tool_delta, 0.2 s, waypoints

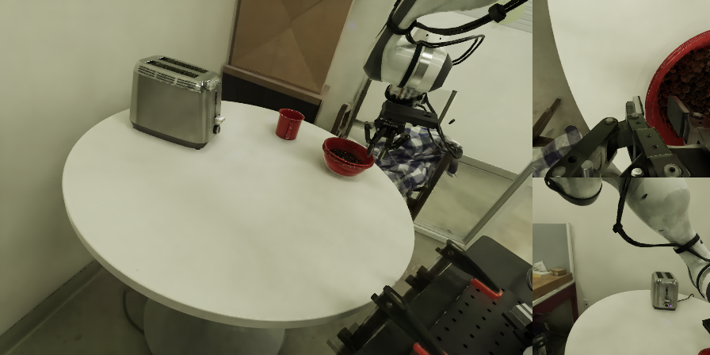R 421 349 761, 2 100 -3, -98 3 18, 30. Camera 433, 13 55 83, 97 -23 0

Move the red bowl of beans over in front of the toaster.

R492499509503498502499
